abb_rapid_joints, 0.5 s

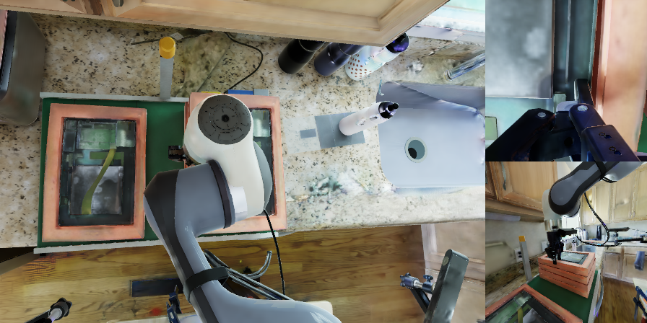R joints -18 6 31 -116 -3 122 13, 556 115 199, -1 -1 -100, -1 100 -1, 36. Camera 452 199 934, 13 -25 -96, -4 -97 24
MoveAbsJ [-18.0,5.7,30.6,-116.5,-3.4,121.7,13.0], vmax, fine, tool0;
g_MoveTo 35.6;

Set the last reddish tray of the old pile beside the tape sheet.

MoveAbsJ [-15.4,3.6,32.3,-111.7,-2.3,115.1,17.3], vmax, fine, tool0;
g_MoveTo 47.9;
